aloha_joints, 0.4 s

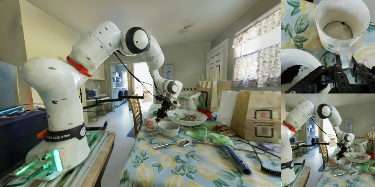R joints 14 44 18 -93 0 107 25, 447 315 70, -55 -5 -84, -9 100 -1, 19. Camera 278 -375 347, 6 99 -9, 100 -6 -3
[0.247, 0.772, 0.320, -1.626, -0.002, 1.861, 0.444, 0.21]

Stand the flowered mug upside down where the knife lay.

[0.272, 0.560, 0.303, -1.754, -0.010, 1.873, 0.636, 0.00]
